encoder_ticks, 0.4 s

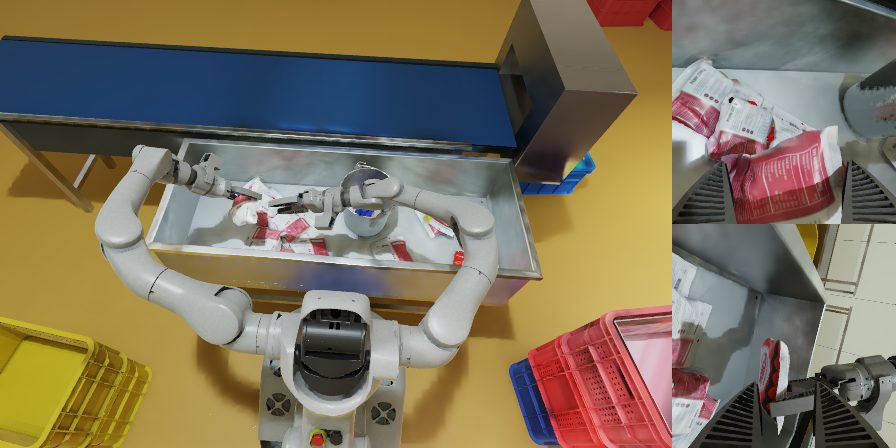R joints 42 -34 -109 -92 -25 29 -9, 481 231 277, 2 94 -33, -22 33 92, 54. L joints -81 70 143 -77 -100 58 -35, 552 360 221, 31 -50 -81, -21 -87 45, 113. Camera -193 -10 1285, 53 3 -85, 8 -100 1
2528,1660,804,1002,1766,2374,1945,54,1127,2844,3669,1175,906,2709,1648,113

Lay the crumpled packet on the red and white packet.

2492,1693,815,1047,1748,2380,1910,55,1112,2851,3668,1176,910,2718,1636,85
